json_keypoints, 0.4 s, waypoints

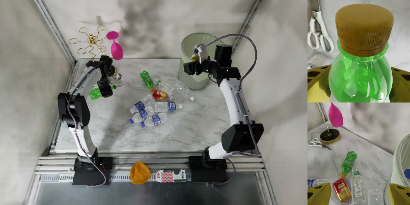R 421 -191 341, 65 62 -44, 67 -74 -5, 61. L 396 268 134, 16 15 -98, -90 -37 -20, 58. Camera -166 -6 965, 50 -1 -87, -1 -100 1
{"right": {"points": [342.8, -265.0, 394.1, 394.1, -160.8, 343.3, 448.4, -221.4, 339.1]}, "left": {"points": [377.6, 249.3, 251.5, 361.3, 253.0, 126.5, 431.5, 282.0, 142.3]}}

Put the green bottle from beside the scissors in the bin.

{"right": {"points": [329.3, -258.4, 389.3, 365.8, -144.3, 347.7, 430.8, -194.1, 348.7]}, "left": {"points": [359.7, 206.6, 304.1, 354.7, 195.6, 180.0, 417.9, 214.6, 194.2]}}
